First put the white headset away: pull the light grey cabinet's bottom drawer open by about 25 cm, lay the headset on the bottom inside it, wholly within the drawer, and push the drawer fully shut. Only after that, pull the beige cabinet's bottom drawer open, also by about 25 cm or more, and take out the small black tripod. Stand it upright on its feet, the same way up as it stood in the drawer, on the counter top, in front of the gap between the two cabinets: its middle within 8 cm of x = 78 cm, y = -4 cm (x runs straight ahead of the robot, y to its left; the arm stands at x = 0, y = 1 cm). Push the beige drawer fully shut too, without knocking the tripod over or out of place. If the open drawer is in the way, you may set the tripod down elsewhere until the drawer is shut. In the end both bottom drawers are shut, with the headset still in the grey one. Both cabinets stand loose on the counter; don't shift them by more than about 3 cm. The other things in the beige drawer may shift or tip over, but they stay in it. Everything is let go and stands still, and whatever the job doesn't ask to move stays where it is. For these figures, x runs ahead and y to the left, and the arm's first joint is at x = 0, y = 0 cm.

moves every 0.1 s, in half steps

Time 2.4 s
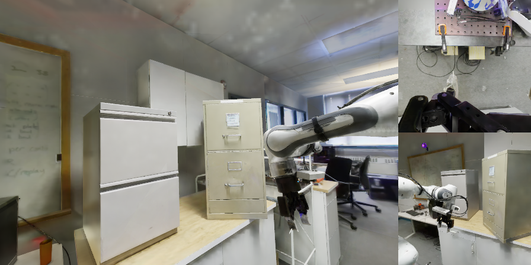C497 R580580386508595471421488440083e631498302

R470496506509492501500
R442492510515484501500
R394484519529472502500
R358478526537462502500
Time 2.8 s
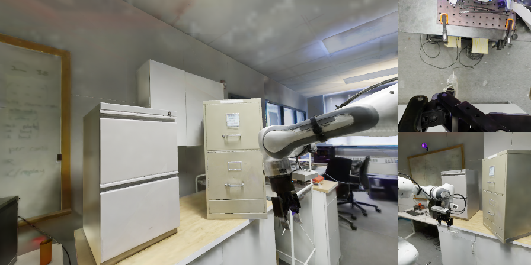C497 R572579387509597479426493433083e630498303

R332472531542458504500
R322470537546456503500
R319468542547454502500
R319468546547454500500
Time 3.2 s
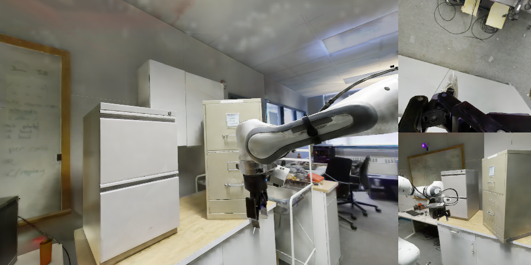C497 R546575391508600505444509417083e627497306

R317468547547454500500
R315468547547454502500
R311470549547454502500
R311470547547454502500
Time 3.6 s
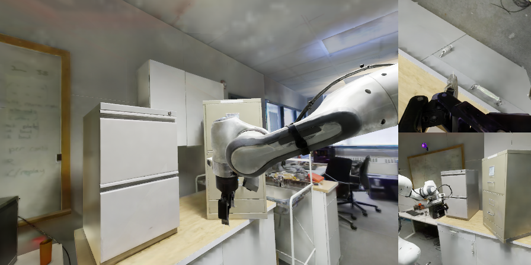C497 R520571396503595531466530411083e618495312

R308470546547454502500
R306468544546454503500
R305468543546454503500
R302468541546454505500
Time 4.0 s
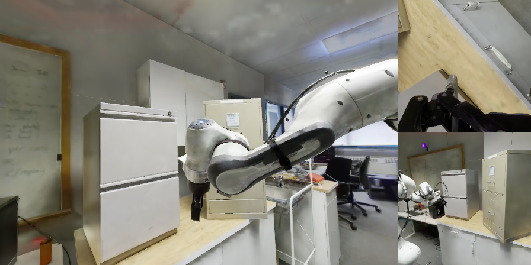C497 R493567401491584553487552416083e607494320

R300470540544454505500
R300470540544454505500
R298470541544452505500
R295470540544452505500
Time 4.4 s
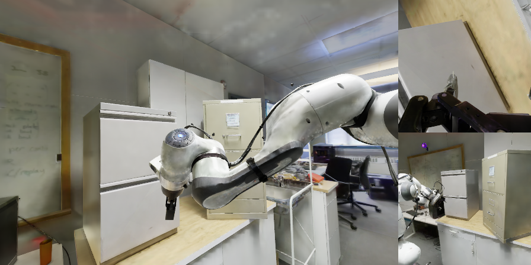C497 R466562406475569568506571430082e594496330

R295470538544452505500
R292470537544452505500
R298470535543454506500
R302470535541456507500
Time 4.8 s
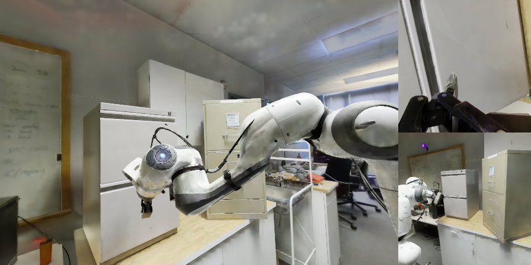C497 R440558411457552574520585452082e581502341

R331474531534462507500
R355476529530468506500
R401482521518480504500
R436484512512488504500
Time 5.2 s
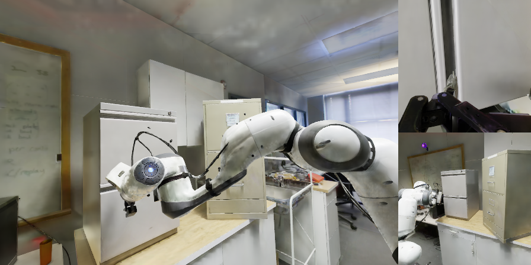C497 R422557414446542573524591466082e570509348

R462484505507492502500
R475482502507494502500
R482484502504494501500
R486488503504496501500
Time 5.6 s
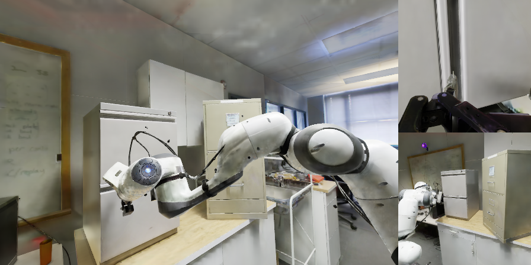C497 R420556414444540573524591467082e568511349

R488492502
R492498501
R494500500
hold
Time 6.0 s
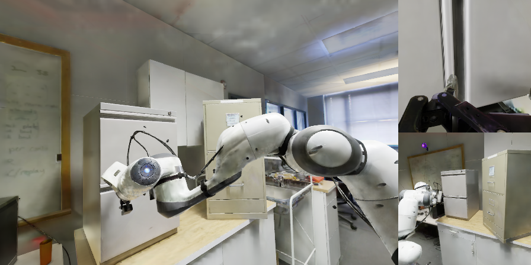C497 R418555415444540573524592469082e567512349

hold
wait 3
R502510516
R499520532500498500500
R494528543
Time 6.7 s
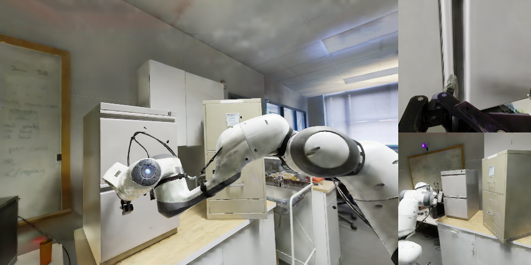C497 R418556417444539573525592469082e567512350

R492530548
R488524538
R487514528
R486506520
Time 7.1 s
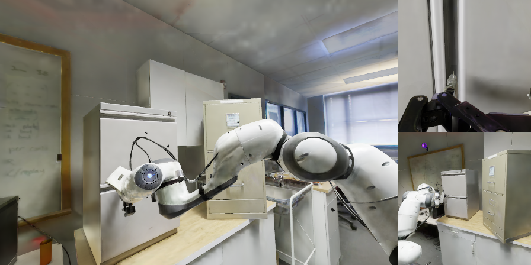C497 R417560422443539572525592469082e565515352

R485502516
R485502516
R485502516
R485504516
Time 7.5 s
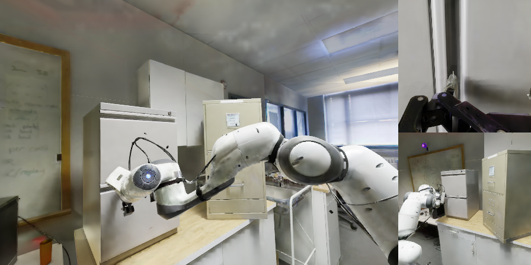C497 R415560424443539572525592470082e563517353

R485504516
R485504516
R485504516
R486506516
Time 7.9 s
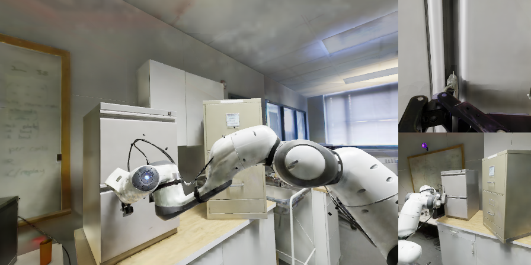C497 R414562426443539572525592470082e561519355

R486506516
R491514512
R494520506
R497542503
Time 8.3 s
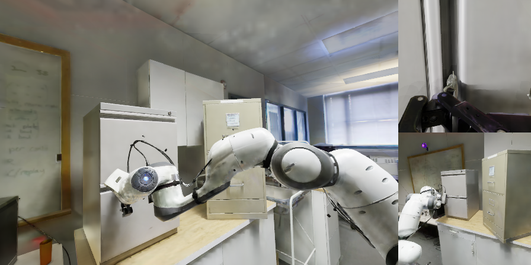C497 R412562427443539572525592470083e560521355

R497564503
R502590499
R506616494
R529616468491500499500
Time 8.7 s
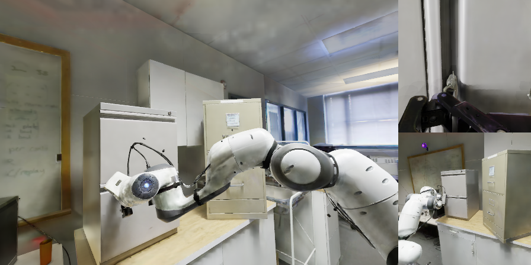C497 R412562428442533574522594475083e560521355

R554618442488500496500
R577618419485500493500
R599618396483500489500
R614618380481502488500
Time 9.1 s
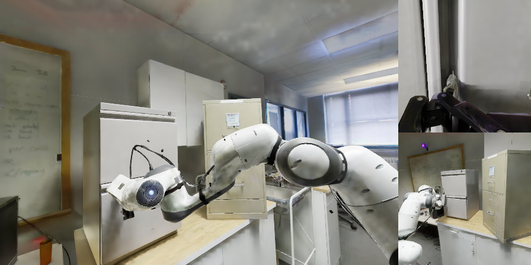C497 R416563423440530574519595477083e563516352

R623618371483502487500
R628618367483502487500
R632618365484502486500
R631616363484502486500
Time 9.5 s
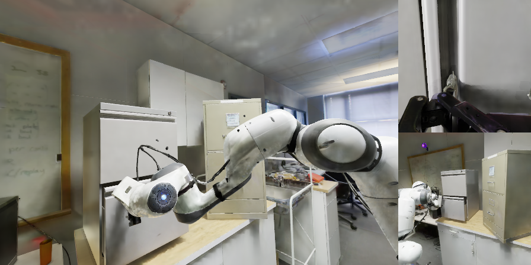C497 R427563412440531574519595476083e572507344

R632616365484502486500
R632616365484502486500
R632616365484502486500
R632616365484502486500
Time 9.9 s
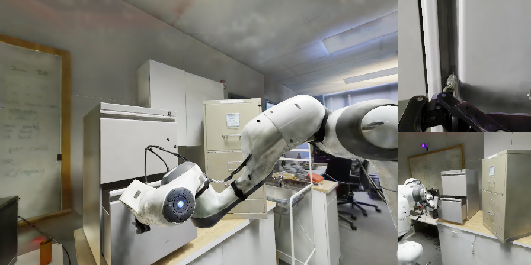C497 R438563399440531574519595476083e583500336

R632616365484502486500
R632616365484502486500
R632616365484502486500
R628604371484502486500
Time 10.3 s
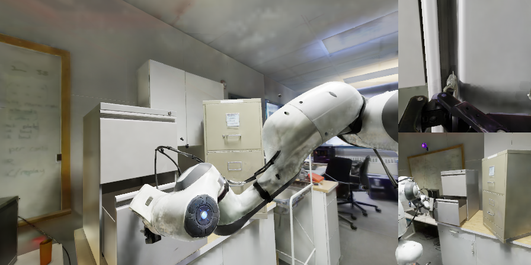C497 R450563387440531573519595476083e593496328

R623592375484502486500
R605562396484504486500
R585530416487504488500
R568506440491502486500
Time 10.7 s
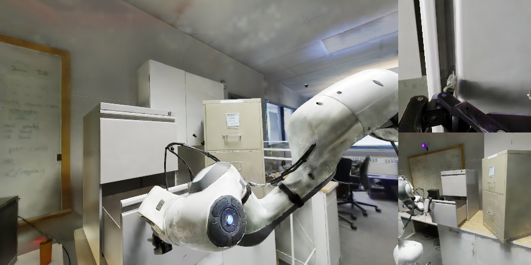C497 R459562375440535572521594472083e603494322

R555482459494502489500
R546482479497502492500
R537486491
R535500496
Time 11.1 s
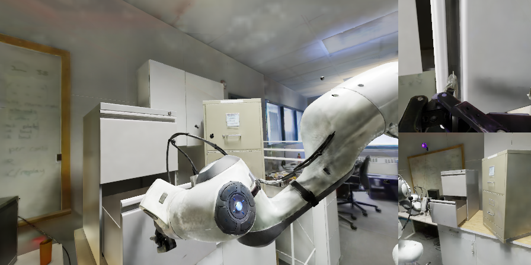C497 R461559372441538571523593471083e608494319

R531510497
R529512498499504496500
R527512499
R525508499
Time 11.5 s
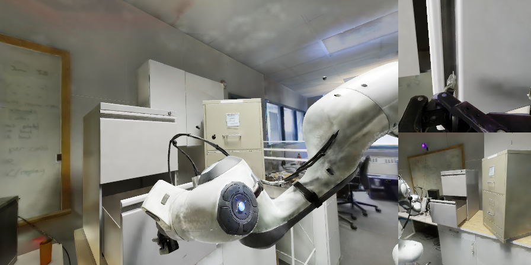C497 R463560371442539571524592470083e609494318

R519502500
R511498500
R504498501
hold
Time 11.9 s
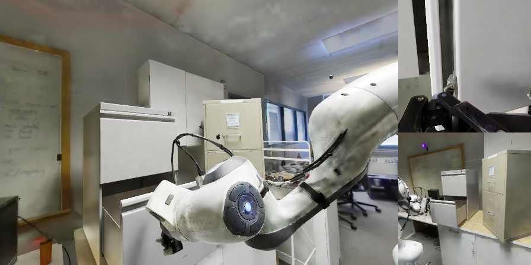C497 R466560371442539572524592470083e611494317

hold
R497500503
R496500501
R496500501
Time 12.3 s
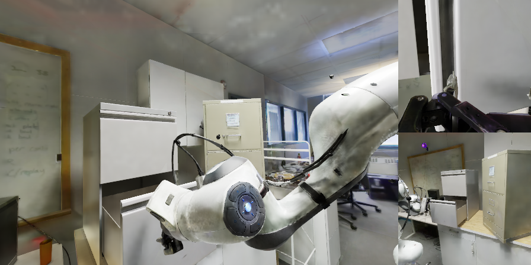C497 R466560371442539572524592470083e611494317

R496500501
R496500501
R496500501
R496500501
R496500501
R496500501
R496500501
R496500501
R496500501
R496500501
R520500478490508495500
R544496457478514493500
R579512435466524489495
R606522423461530486495
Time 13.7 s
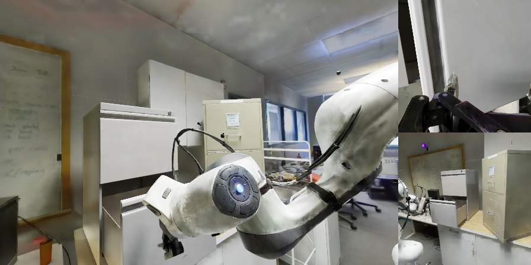C497 R470562366451551570525586455079e613494316

R631552427456534484490
R643576438452536483494
R645592448449536482490
R644598457449538482494
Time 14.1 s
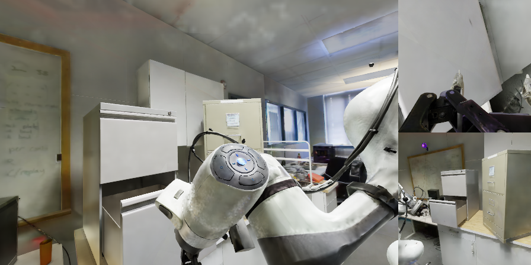C497 R487574356470573562521568430068e621494313

R643600455447538483489
R642602451447538483493
R645602435447538483488
R647604424450536484493
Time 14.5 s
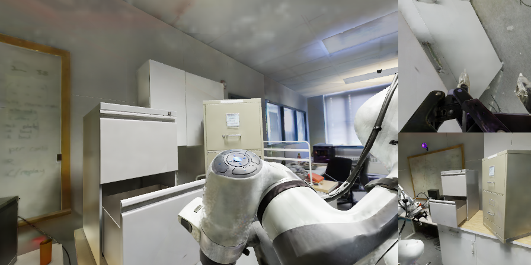C497 R506591348490590542509543410054e627495314

R643598408455532487490
R640594399458530490495
R631584387465526491493
R625578381472524493500
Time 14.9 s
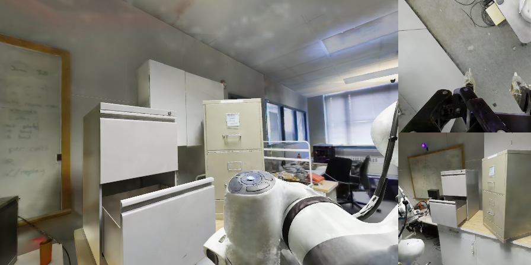C497 R524606331502598521499521402045e633497315

R617570371480522497494
R611566366484520497500
R606564364487516500494
R602562365489516500500
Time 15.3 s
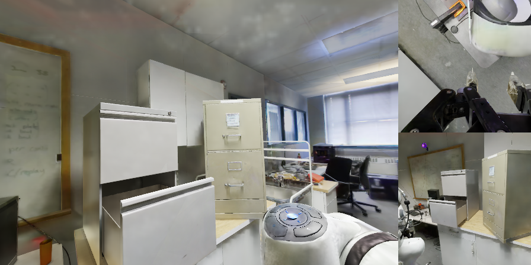C497 R539616309509599510492511401038e640498317

R597564367490516502495
R590566368489516504500
R587566371489516504495
R585566376489516504500
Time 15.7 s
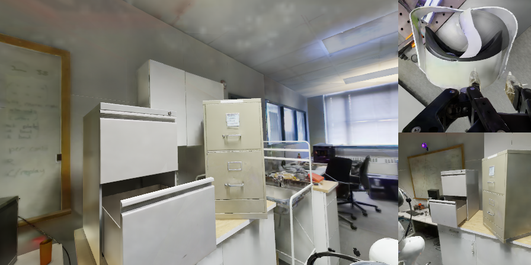C497 R553625287511599503487504401032e642499320

R571560396491514503500
R557554416494512500500
R534538452496510501500
R515524477498508501500
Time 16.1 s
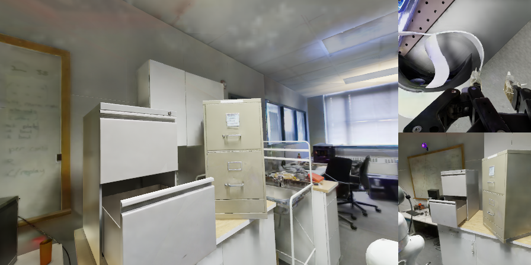C497 R561632274511599498484500401031e640498322

R505514496501508502500
R501508502501506502500
R499506503501506504500
R498504501499506504500
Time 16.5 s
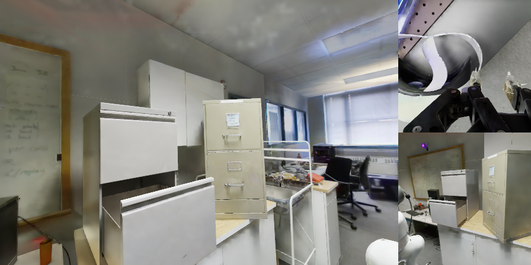C497 R561633274511599498483500401031e638498321

R499504503
R501504504
R504504505
R501502504
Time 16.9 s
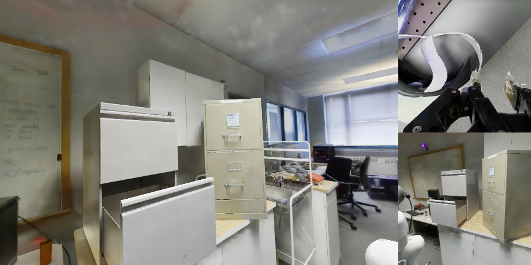C497 R562633274510599498481500402031e638498322

hold
hold
hold
hold
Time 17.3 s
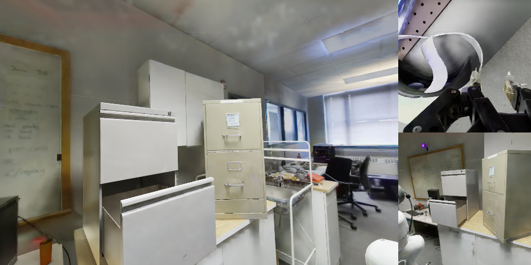C497 R561633274510599498481500402031e638498322

hold
hold
R507524502499498496500
R514550503499498492500
R519574506498496488500
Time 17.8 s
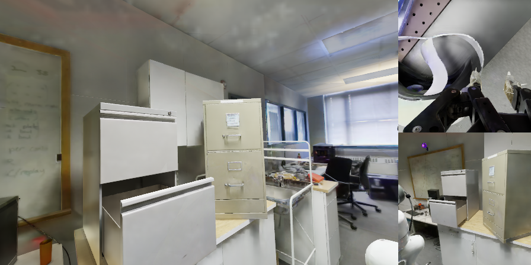C497 R562636275510599497480499402031e636497321

R523590505499496485500
R522586501499496485500
R519578495500496487500
R516568490499496492500
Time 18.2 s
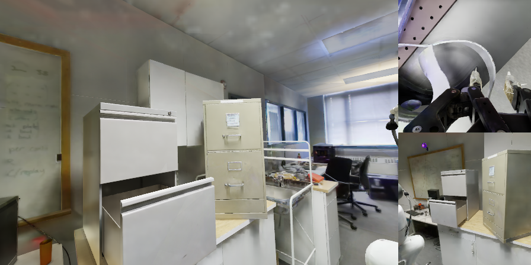C497 R565647276514599497480500402031e622494317

R513564489498496494500
R512560487498496494500
R514560486498496494500
R512544487500496494494
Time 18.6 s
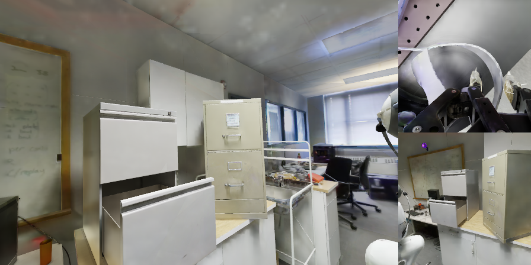C497 R566654276515599497480500402030e611494313

R510530486499496496494
R505518483499496496495
R501510485
R501506485
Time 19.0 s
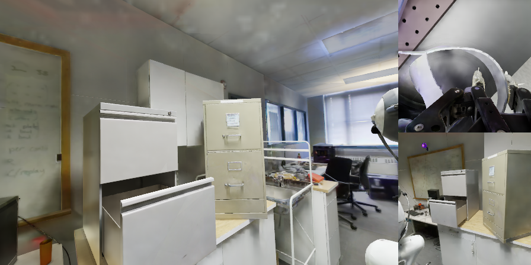C497 R567657276516599497480501402025e606494311

R501504485
R500504487
R499504492
R499504498
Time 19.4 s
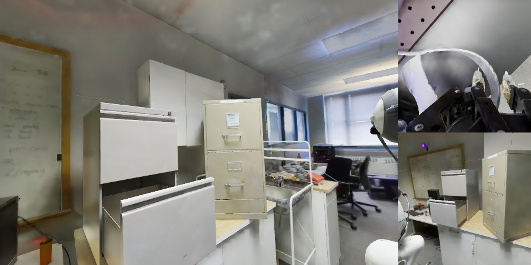C497 R567657274517599497482500402025e605495310

hold
R497500503500500500475
R499498503500500500475
R499498503500500500478
